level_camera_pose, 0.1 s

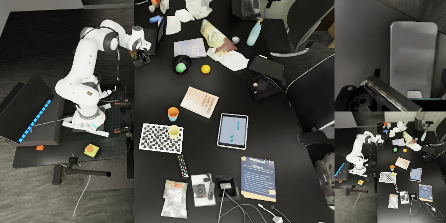R -224 1459 1247, -1 100 -1, -48 1 88, 88. Camera 1495, 0 89 46, 100 0 0
R444865562499600499452501588088

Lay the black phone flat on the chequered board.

R444867564500600500452500588088
